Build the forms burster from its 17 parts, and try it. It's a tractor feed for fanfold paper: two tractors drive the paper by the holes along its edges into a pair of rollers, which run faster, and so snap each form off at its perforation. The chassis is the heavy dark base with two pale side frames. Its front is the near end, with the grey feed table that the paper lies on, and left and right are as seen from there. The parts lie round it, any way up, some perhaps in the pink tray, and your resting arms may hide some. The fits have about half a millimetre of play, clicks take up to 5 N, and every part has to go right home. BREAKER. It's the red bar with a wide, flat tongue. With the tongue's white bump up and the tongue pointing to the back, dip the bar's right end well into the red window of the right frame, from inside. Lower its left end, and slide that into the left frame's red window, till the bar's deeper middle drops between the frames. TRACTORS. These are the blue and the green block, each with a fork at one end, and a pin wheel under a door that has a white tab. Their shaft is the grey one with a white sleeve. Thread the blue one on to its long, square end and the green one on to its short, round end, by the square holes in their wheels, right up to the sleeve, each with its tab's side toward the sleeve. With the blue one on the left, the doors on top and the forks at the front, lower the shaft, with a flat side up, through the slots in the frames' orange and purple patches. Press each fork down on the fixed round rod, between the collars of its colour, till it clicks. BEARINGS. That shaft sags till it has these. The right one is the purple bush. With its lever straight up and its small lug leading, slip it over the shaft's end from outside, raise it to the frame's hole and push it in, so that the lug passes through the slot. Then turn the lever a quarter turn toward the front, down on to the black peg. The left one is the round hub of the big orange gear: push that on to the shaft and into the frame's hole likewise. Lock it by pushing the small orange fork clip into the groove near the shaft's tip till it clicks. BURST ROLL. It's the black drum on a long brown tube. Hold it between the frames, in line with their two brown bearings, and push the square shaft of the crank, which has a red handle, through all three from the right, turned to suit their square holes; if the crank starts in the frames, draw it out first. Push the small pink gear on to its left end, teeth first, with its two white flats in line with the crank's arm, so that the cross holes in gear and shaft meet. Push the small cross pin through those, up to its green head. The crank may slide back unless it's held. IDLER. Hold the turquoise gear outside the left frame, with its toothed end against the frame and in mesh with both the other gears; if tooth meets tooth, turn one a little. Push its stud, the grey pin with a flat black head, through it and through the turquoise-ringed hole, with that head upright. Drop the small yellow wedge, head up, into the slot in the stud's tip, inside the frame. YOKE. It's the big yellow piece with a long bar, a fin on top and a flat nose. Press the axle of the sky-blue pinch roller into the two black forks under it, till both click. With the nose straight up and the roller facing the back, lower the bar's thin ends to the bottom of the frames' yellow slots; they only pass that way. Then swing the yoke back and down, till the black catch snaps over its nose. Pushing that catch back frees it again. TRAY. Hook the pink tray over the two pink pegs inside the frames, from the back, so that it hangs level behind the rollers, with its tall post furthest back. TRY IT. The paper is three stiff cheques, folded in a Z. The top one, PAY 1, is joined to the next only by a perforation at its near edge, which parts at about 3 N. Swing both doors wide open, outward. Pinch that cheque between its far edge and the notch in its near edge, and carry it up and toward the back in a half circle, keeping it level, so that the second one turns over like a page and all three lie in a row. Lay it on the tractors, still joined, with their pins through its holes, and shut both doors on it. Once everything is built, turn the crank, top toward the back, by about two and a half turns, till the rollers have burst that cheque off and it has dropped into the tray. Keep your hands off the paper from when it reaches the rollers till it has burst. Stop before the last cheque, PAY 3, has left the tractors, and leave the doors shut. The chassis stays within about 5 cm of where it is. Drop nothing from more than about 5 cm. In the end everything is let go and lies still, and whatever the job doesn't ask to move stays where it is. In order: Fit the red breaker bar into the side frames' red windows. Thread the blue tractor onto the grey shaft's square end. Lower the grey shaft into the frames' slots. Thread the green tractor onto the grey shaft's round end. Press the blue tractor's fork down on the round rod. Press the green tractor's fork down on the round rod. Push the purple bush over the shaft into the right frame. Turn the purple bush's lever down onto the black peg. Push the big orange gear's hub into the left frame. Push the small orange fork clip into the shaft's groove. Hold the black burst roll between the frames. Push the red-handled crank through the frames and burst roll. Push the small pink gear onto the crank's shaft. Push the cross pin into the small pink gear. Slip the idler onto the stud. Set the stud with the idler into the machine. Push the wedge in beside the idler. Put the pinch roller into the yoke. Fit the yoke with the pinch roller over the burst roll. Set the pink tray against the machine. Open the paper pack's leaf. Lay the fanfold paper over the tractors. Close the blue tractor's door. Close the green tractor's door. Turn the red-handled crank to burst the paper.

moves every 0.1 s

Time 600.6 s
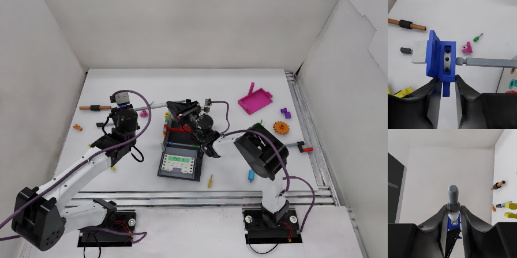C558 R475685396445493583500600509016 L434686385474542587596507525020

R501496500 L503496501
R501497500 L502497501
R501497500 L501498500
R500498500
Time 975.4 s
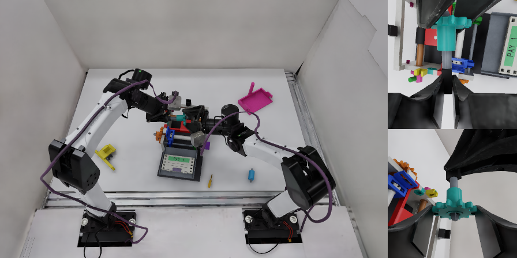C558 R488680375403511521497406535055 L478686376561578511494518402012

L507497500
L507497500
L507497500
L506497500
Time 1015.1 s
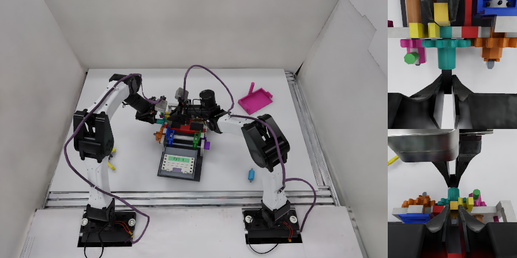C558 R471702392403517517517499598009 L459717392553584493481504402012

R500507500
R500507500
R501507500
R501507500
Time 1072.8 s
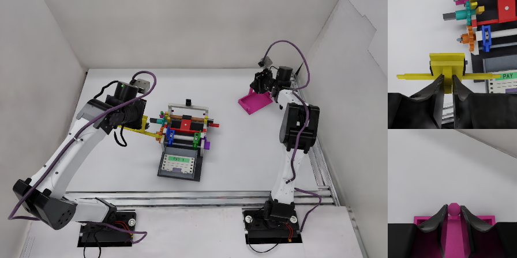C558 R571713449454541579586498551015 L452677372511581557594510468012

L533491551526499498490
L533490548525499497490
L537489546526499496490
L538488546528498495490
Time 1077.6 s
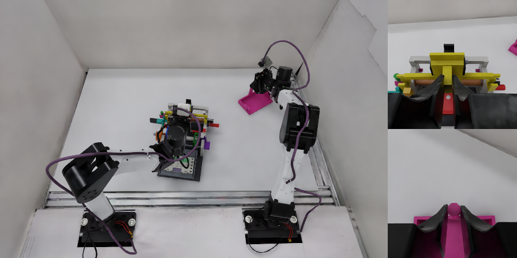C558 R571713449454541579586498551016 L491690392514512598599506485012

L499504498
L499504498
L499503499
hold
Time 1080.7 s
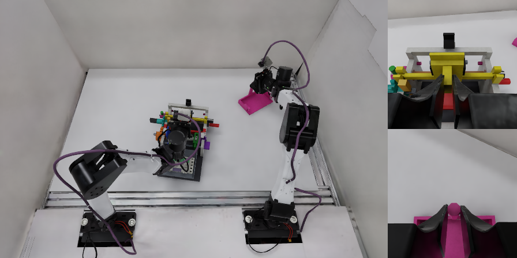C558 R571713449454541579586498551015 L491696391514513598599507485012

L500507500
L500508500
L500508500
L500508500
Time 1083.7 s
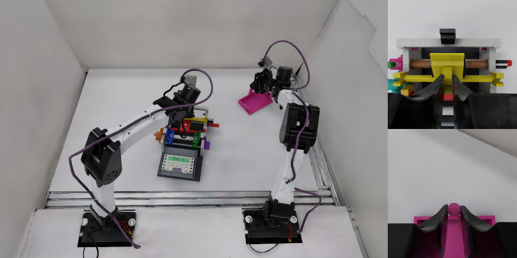C558 R571713449454541579586498551015 L492698400508573568598506482012

L501503505484501501500
L502503506486501500500
L502503505489501500500
L502504505491501499500
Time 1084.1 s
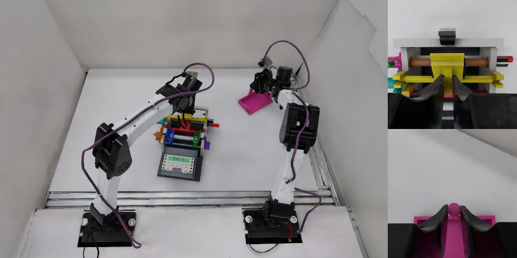C558 R571713449454541579586498551015 L493699401507581558598505481012

L502505507493501499500
L502505508494501499500
L502505507495501500500
L502504506
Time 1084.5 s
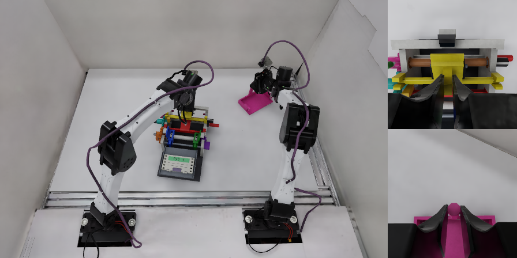C558 R571713449454541579586498551015 L493700402507585552598504480012

L502503505
L501503504
L501503504
L501503504
L502502503
L501502503
L501502503
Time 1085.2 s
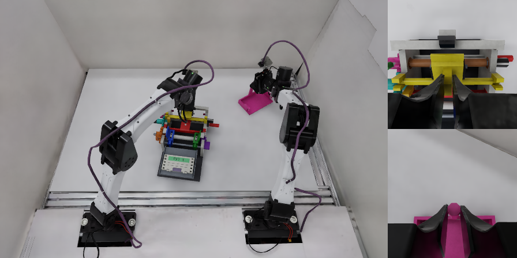C558 R571713449454541579586498551015 L493700402507585552598504480012

L501504503
L500506503499500500500
L499509502
L499511502498500501500
L498513502497500502500
L497515502497500502500
L496517501496500503500
L495518501496500503500
L495521501495500503500
L494522500495500504500
L494524501495500504500
L494526502494499504500
L494528503494499504500
L494530504494499505500
L493529501493500505500
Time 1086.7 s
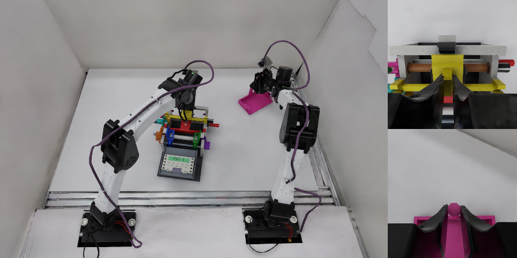C558 R571713449454541579586498551015 L493702404507585552598504481012

L493527498493500505500
L492527498493500505500
L492529497493500505500
L492530498492500505500
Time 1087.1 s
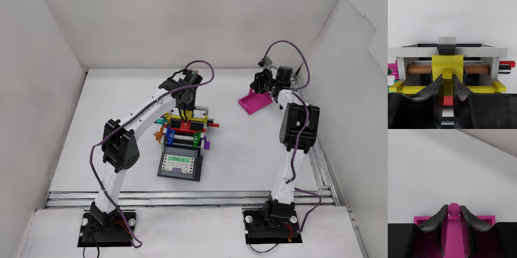C558 R571713449454541579586498551015 L493703405507585552598504481012

L491532498492500506500
L491534498492500506500
L491535498492499506500
L490535496491499506500
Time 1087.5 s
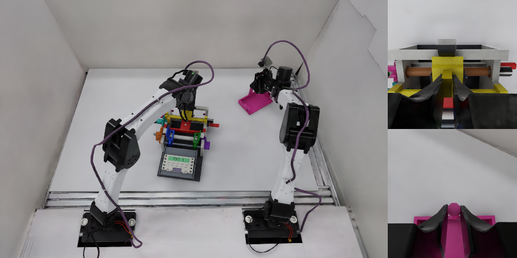C558 R571713449454541579586498551015 L493704406507585552598503480012

L490536496491500506500
L489537496491500507500
L489539495491500507500
L489540495490499507500
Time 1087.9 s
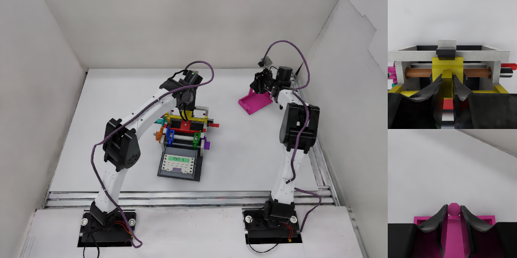C558 R571713449454541579586498551015 L493705406507585551598503480012

L500500500500500500500
hold
hold
L499502501
L498501500500500500519
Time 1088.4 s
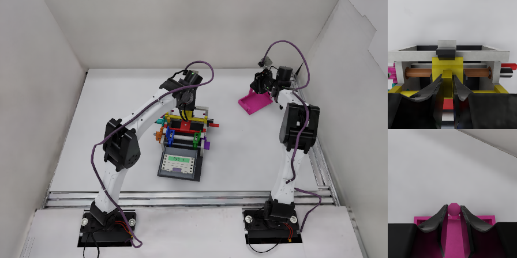C558 R571713449454541579586498551015 L493705406507585552598503480013

L498500500500500500519
L498500500499500500516
L497500498
L497500498
L497500497
L496494493
L496488489
L496482485
L494476482
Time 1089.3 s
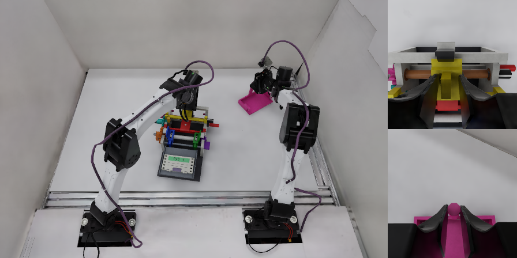C558 R571713449454541579586498551015 L494705407508585552598503481030

L493468481
L494461481
L494449485500502500500
L495443490500504499500
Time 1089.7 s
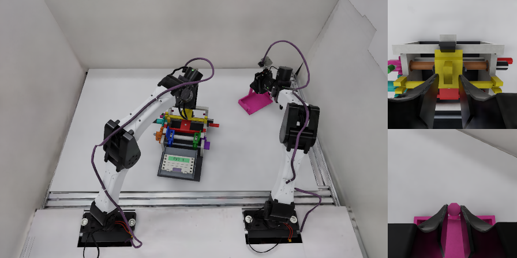C558 R571713449454541579586498551015 L493697405508585551598503481030

L489457493497511499500
L482482495492518500500
R500492500 L475505493488524502500
R500485500 L472507499489527501500
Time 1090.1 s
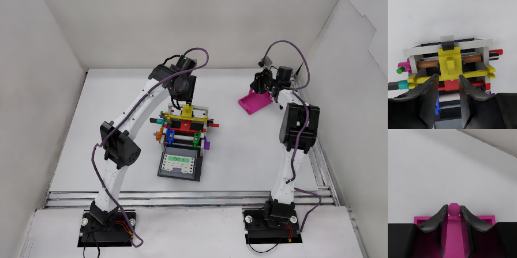C558 R571713449454541579586498551015 L491690406517587547595498468030

R500478500 L477504500492530498500
R500471500 L482503498495532496500
R494465503501502499490 L486502497497533494500
R488459506502504498490 L487500497500533492500
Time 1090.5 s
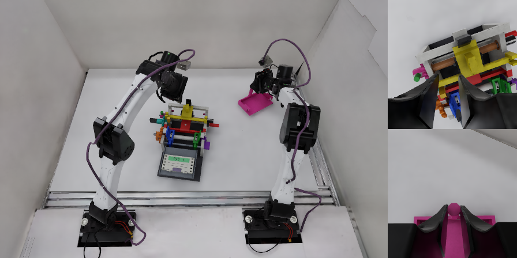C558 R570712447454546576587504550015 L483694407530589534584492447030

R475461510502509496490 L490490500504531489500
R463462513503514495490 L491483502508530488500
R465463515506514494490 L495476500509525488500
R466463515508517494490 L496473499511524488500
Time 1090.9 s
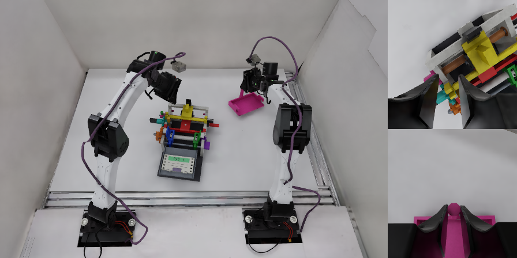C558 R557712446461555574590506543015 L479698409543586526570486430030

R471462515509521494490 L496471498512523487500
R476461515510522495490 L495470497512522488500
R475459512512524496490 L492466498514521487500
R472459510513524496490 L492463498516520486500
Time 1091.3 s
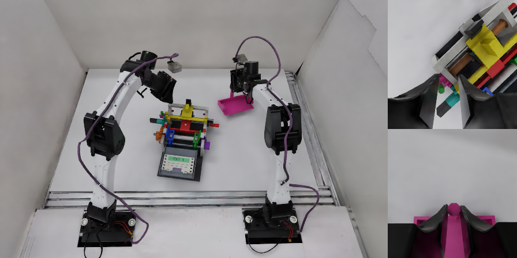C558 R545712445477559577596502527015 L476698411554581522556484419030

R472459508514523497490 L493464496516520486500
R471458505515523498490 L494463496517519486500
R473458503516524499490 L495461497518519486500
R474457502516524499490 L495462496518518486500
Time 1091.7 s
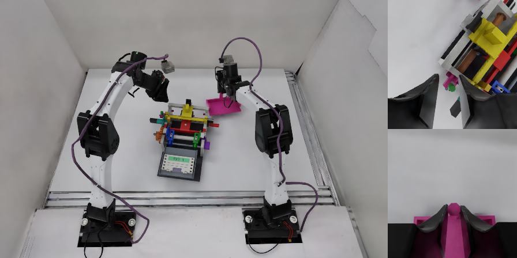C558 R532710442493558581599498511015 L473697412564574521544486411030

R473455501517523500490 L494462496518518486500
R471453500518522501490 L493462495519518486500
R471451502519521502490 L493462494519517486500
R469450507519519503490 L493472492520516486500
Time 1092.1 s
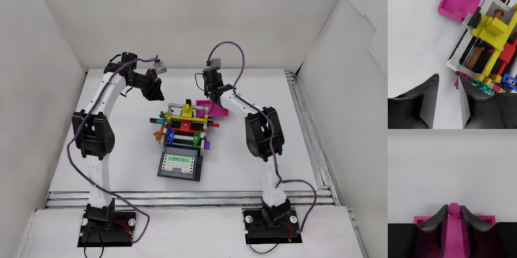C558 R520707437506554584600495496015 L469696414573565520532493406030

R467453512518516503490 L494481491520515486500
R476463515515513502490 L497481491518513488500
R479480515511510501490 L501474495516510490500
R483492512507508500490 L505467496514508492500
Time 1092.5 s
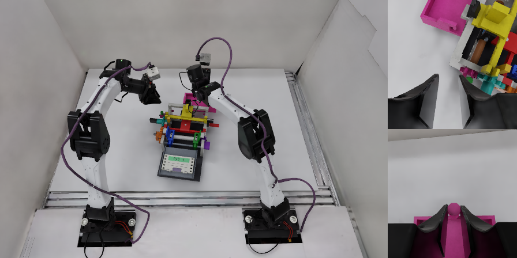C558 R509699437511547588599498488015 L466699414579558519525499403030

R487492512507506500490 L506466494511506494500
R489488511507505500490 L505468491508505495500
R490485510508505500490 L504470490506504495500
R487483510509504501490 L504470489506504495500
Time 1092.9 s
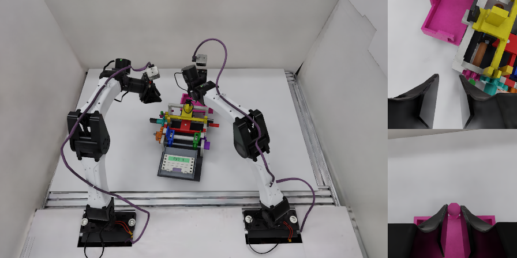C558 R506700438514547587599497486015 L467697414581555520522502403030

R485485508508503501490 L503472490505504496500
R487487507508503500490 L502479493504503497500
R489487508508503500490 L501490496
R492486509508503501490 L499500498
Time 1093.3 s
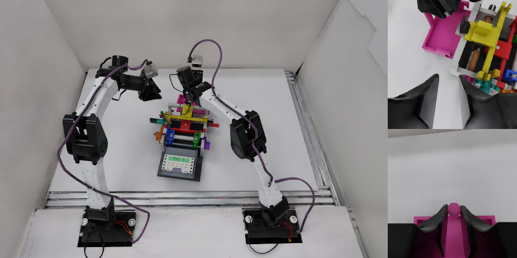C558 R502700436514547587599497486015 L468690412584551520519508402030

R492486510508503501490 L498504499
R490486509508503501490 L498504500
R489486509508503501490 L499503501
R491487508508503501490 L499503502
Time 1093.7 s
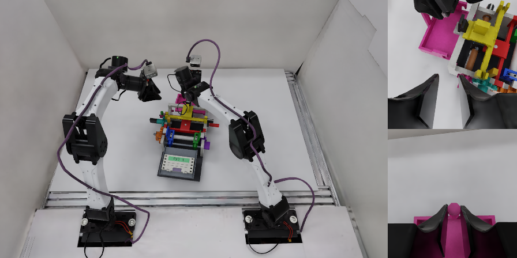C558 R501700436515547587599497485015 L468690411584551519519506402030

R493488509507503501490 L500502502
R495488508507502501490 L500502503
R495488508507502501490 L500502503
R495488508507502501490 L500502503
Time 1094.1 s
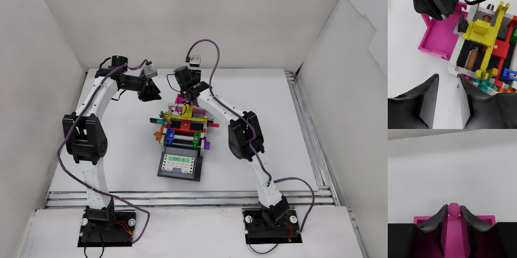C558 R500700437515547587599497485015 L468690411584551519519506402030

R495488508507502501490 L500503502
R495488508507502501490 L500504502
R496489508506501501490 L500504502
R499490508505501501490 L500504502
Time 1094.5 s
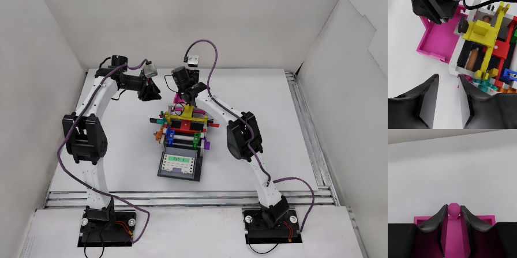C558 R499698437516544589599497483015 L468689411584551520519507402030

R501492507504501501490 L500504501
R502495505 L500505501
R501498502 L499504501
L499504501
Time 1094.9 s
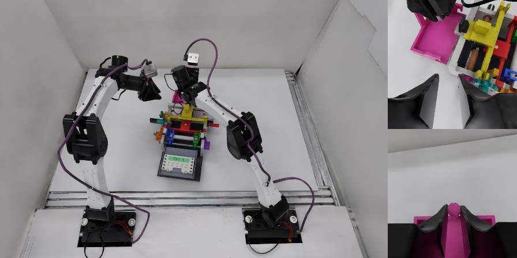C558 R498696438516541590599499483015 L468690412584551519519506402030

R500502499 L500502500
R500502499 L500501500
R500502499
R500502499
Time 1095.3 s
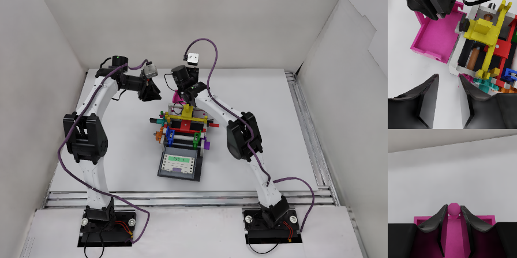C558 R498696438516541590599499483015 L468690412583552520519506402030

R500502499
R500502499
R500502499
R500502499
R500502499
R500502499
R500502499
R500502499
R500503497
R501503495
R501504493
R502504492
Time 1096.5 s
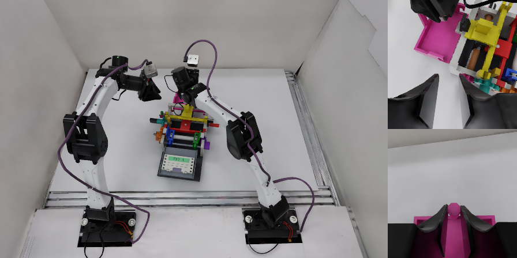C558 R499699437517542589598497483015 L468691412583552520519506402030

R501497494
R501489497503500502490
R499482499505500503490
R499481499505500503490
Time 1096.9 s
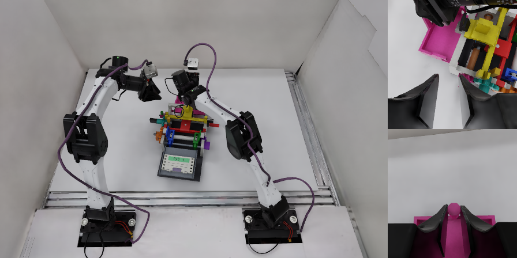C558 R499703437517544588598495483015 L468691412583552520519506402030

R499480498505500503490
R500479498504500503490
R500479498504500503490
R500480499504500503490
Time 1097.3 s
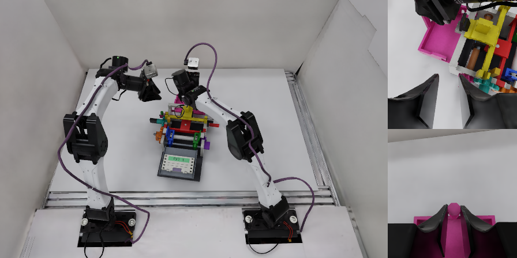C558 R499700436516542589599497483015 L468691412583552520519506402030

R500486500503500502490
R500496500
R500505500
R501509500
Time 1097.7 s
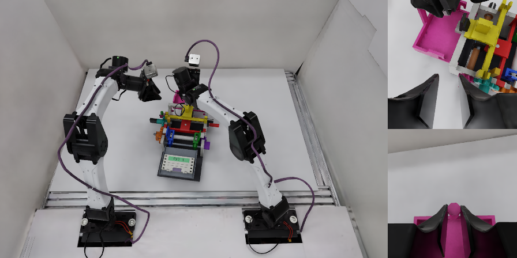C558 R499696437515539591599500483016 L468691412583552520519506402030

R501509500
R501509500
R501509500
R501508500
R501508500
R500507500
R500507500
R500507500
R500506500
R500506500
R500506500
R500504500
hold
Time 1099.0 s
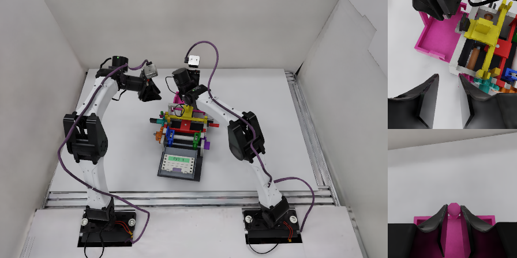C558 R499698436516540590599499483016 L468691412583552520519506402030

hold
R500498500
R500498500
R500498500
R499498499
R499498499
R498498498
R498498497
R498498497
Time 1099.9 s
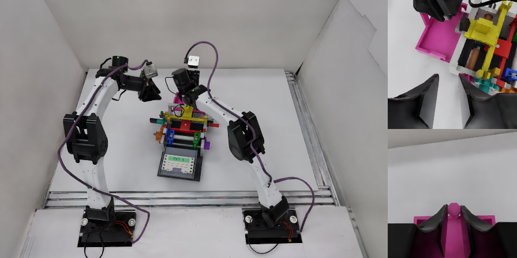C558 R499698436516541590599498483016 L468691412583552520519506402030

R499498498
R500498499
R500498499
R500498499
R500498499
R500498499
R500498499
R500498499
hold
R500498499
R500497500
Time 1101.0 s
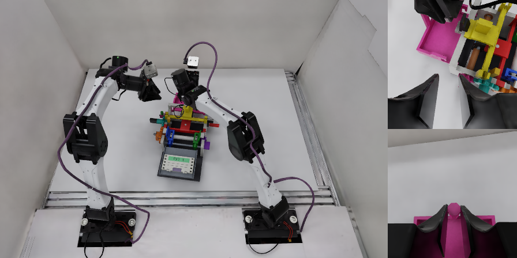C558 R499698436516541590599498483016 L468691412583552520519506402030

R500497500
R500497500
R500496500
R500497500
R500497500
R500497500
R500497500
R500497500
R500497500
R500497500
R500497500
R500497500
R500497500
R500497499
R500496498
R499497497
R499497497
R499498496
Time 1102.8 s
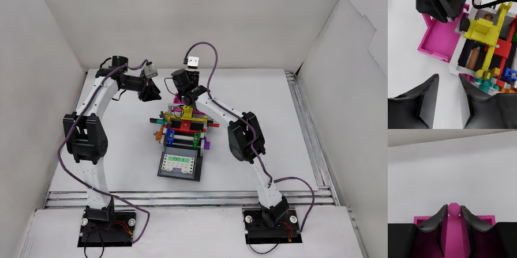C558 R498698435516541590599498483016 L468691412583552520519506402030

R499499497
R499499497
R499498498
R499499497
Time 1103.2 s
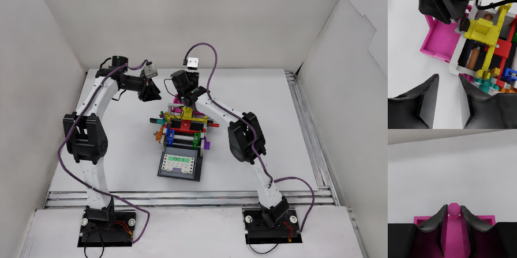C558 R498698433516541590599498484016 L468691412583552520519506402030

R499498497
R499498499
R500497501
R500498502
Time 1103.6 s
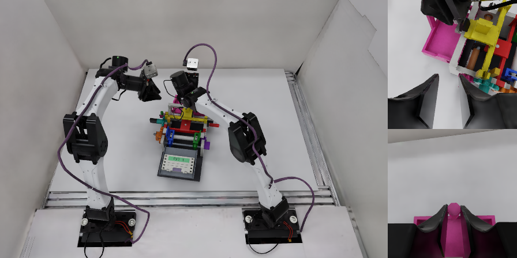C558 R498698432516541590599498484016 L468691412583552520519506402030

R500498502
R500498502
R500498502
R500498502
R500499502
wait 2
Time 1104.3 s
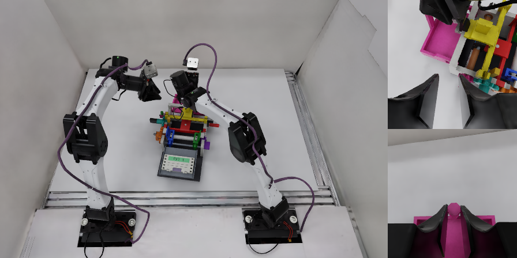C558 R498697433516540590599498483016 L468691412583552520519506402030

hold
hold
hold
R500501497
R499501495
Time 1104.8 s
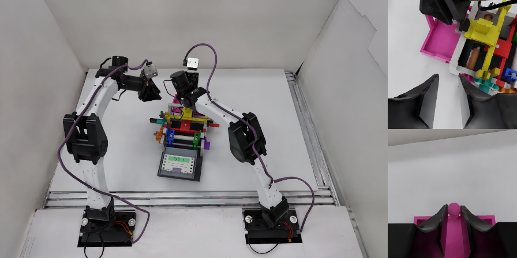C558 R498698432516541590599498483016 L468691412583552520519506402030

R499501493
R498498493
R498497492
R499497493
